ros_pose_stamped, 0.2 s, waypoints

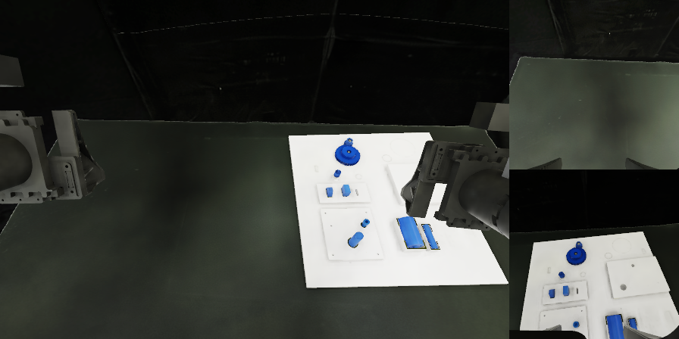R 319 -275 188, 78 -8 -62, -11 -99 -1, 72. L 330 253 234, 75 0 -67, 1 -100 1, 73. Camera 136 -12 539, 56 1 -83, 0 -100 -2
right_pose: {position: {x: 0.3194, y: -0.2745, z: 0.1885}, orientation: {x: 0.899, y: -0.053, z: 0.433, w: 0.019}}
right_gripper: {position: 0.0718}
left_pose: {position: {x: 0.3303, y: 0.2529, z: 0.2340}, orientation: {x: 0.913, y: 0.006, z: 0.408, w: 0.002}}
left_gripper: {position: 0.0727}

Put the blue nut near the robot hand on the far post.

right_pose: {position: {x: 0.2860, y: -0.2782, z: 0.1956}, orientation: {x: 0.894, y: -0.049, z: 0.445, w: 0.027}}
right_gripper: {position: 0.0739}
left_pose: {position: {x: 0.3303, y: 0.2530, z: 0.2338}, orientation: {x: 0.913, y: 0.006, z: 0.408, w: 0.002}}
